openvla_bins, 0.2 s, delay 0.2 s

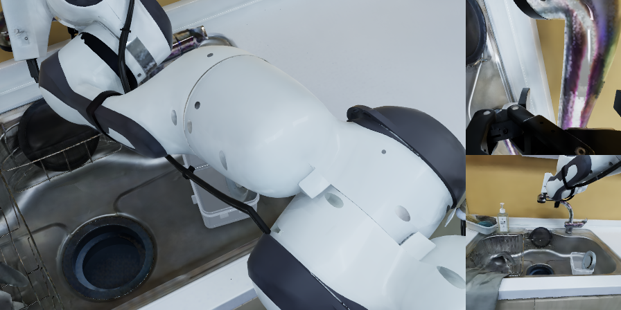R -270 -243 966, -31 -12 94, -15 -97 -17, 88. Camera 1153, 0 -59 -81

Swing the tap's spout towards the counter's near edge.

128 128 128 128 128 128 255
